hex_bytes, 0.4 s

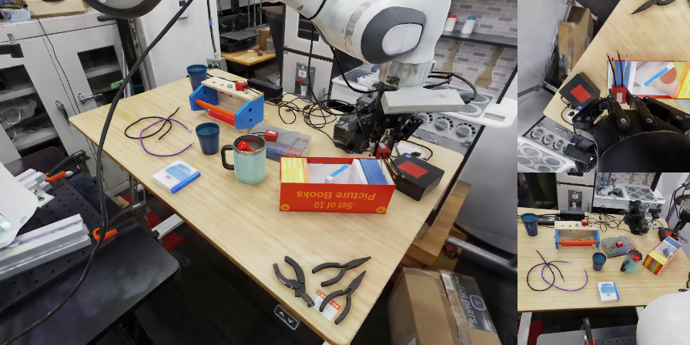R 287 389 565, 2 100 0, -100 2 2, 31. Camera 533, -1 63 78, 100 1 0

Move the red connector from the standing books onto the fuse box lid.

807800801800800800FE3
